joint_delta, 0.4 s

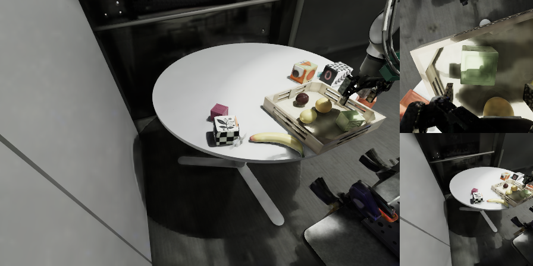R joints -4 11 -14 -148 8 157 -3, 420 -141 100, 0 1 -100, 34 94 1, 87. Camera 141 525 527, 66 -25 -71, -41 -91 -7

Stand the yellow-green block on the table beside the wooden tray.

R501486491478498509520499
